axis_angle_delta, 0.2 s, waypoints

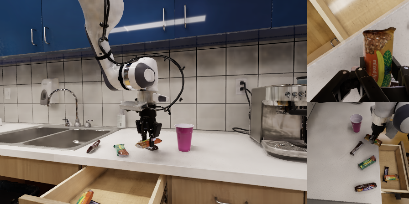R 559 -111 252, 0 1 -100, 56 83 0, 42. Camera -44 -259 444, 98 20 -3, 20 -98 -1

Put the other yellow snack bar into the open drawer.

position: -0.5 0.1 0.3; rotation: -0.59 0.20 -0.78 0.7; gripper: 0.2
